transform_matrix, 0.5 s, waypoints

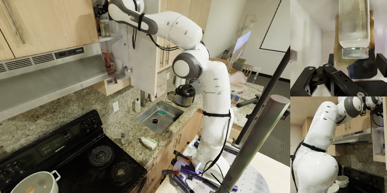R 795 1 1086, 86 -14 -49, 16 99 0, 72. Camera -44 597 1150, 54 -63 -56, -76 -65 0
matrix: -0.480 0.157 0.863 0.795 0.075 0.988 -0.137 0.001 -0.874 -0.001 -0.486 1.086; gripper: 0.072

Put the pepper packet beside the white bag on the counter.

matrix: -0.564 0.079 0.822 0.718 0.003 0.996 -0.094 0.019 -0.826 -0.050 -0.562 1.059
